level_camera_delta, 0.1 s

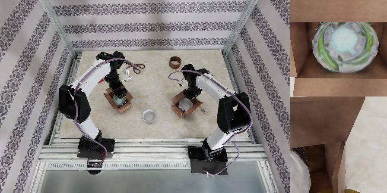R 265 825 479, 23 96 16, 76 -28 59, 5. L -180 764 487, -2 100 -1, 59 0 -81, 92. Camera 925, -2 87 50, 100 2 0

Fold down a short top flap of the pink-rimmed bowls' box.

R503498501502501498499 L500500500500500500501
